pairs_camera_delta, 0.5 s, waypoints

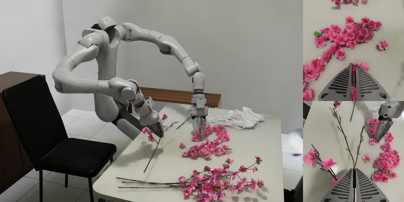R 53 180 1675, 46 71 54, 87 -25 -42, 5. L 274 199 1800, -1 98 -17, -100 0 2, 9. Camera 831, 0 -94 -34

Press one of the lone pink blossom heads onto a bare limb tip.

R: position x=+0 y=+0 z=+0 grip=-1 | L: position x=+2 y=-7 z=-1 rotation rx=+0.0 ry=-0.1 rz=+0.0 grip=-4
